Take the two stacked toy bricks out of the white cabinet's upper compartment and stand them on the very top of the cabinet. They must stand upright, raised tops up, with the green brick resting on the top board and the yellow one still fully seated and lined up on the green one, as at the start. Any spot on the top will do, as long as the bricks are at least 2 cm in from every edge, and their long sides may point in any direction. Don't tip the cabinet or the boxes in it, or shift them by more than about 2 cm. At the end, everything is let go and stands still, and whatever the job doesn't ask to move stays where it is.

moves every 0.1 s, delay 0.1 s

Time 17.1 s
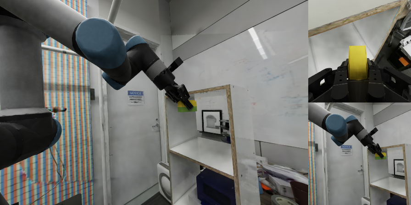C497 R528493345562577515523500403030

R464440486
R469455490
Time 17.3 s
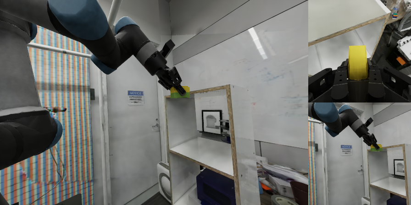C497 R521482342562577515523500403030

R480472494
R492487497
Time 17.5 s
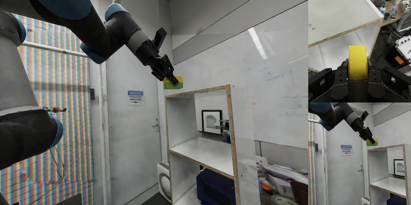C497 R516476341562577515523500403030

R499496499
R501498500
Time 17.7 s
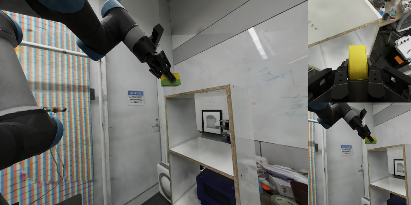C497 R516475340562577515523500403030

R501498500
hold
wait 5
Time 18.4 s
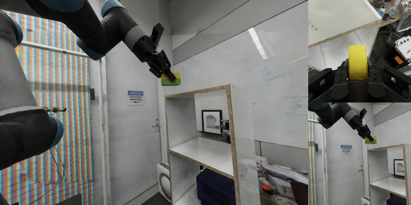C497 R516475340562577515523500403030

R509498504
R531494516
R558493534
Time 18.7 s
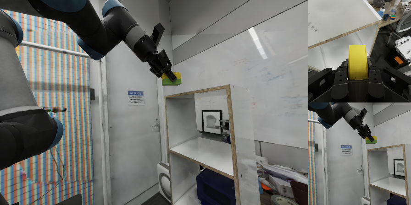C497 R520474342562577515523500403030

R578498552
R582507564
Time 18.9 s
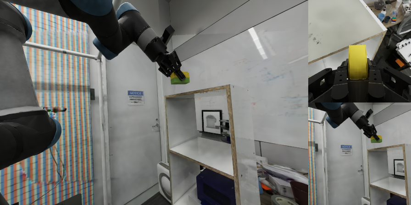C497 R534473351562577515523500403030

R571514564
R547514547
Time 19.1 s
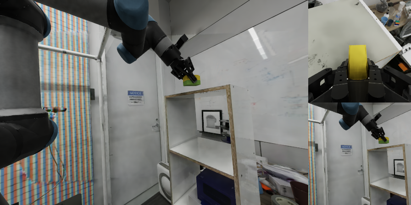C497 R548475363562577515523500403030

R521509523
R504503506
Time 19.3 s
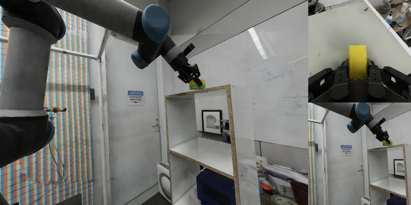C497 R554477368562577515523500403030

hold
hold
